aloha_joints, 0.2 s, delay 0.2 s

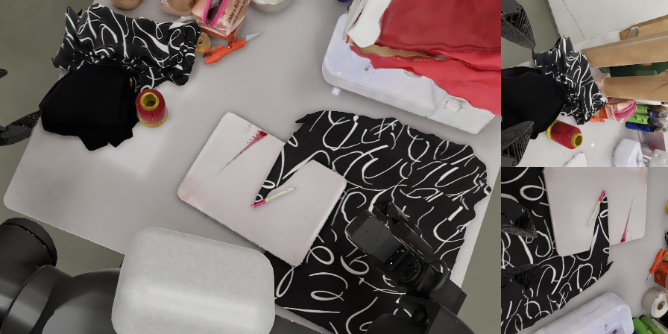R joints 5 -52 13 -154 20 66 66, 344 -179 141, 36 40 -84, 92 -27 27, 36. L joints 33 8 61 -140 0 46 -76, 265 456 166, 75 -28 -59, -35 -94 -1, 92. Camera 138 -53 1303, 16 8 -98, 46 -89 0
[0.578, 0.141, 1.068, -2.446, 0.008, 0.802, -1.331, 1.00, 0.090, -0.901, 0.221, -2.687, 0.357, 1.149, 1.155, 0.39]

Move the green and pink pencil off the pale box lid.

[0.578, 0.141, 1.068, -2.446, 0.008, 0.802, -1.331, 1.00, -0.569, -0.919, 0.929, -2.518, 0.566, 0.997, 1.460, 0.39]
